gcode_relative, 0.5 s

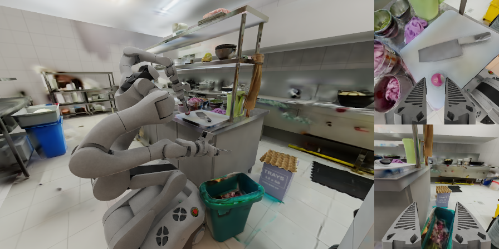R 346 -264 -74, 94 -1 -35, 0 -100 3, 119. L 451 201 84, 38 -8 -92, -63 -75 -20, 63. Camera -283 -690 352, 60 72 -34, 77 -64 -1

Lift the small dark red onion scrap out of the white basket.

T2 G91 G1 X16.6 Y48.2 Z32.6 A0.0 B0.0 C0.0 S63.5
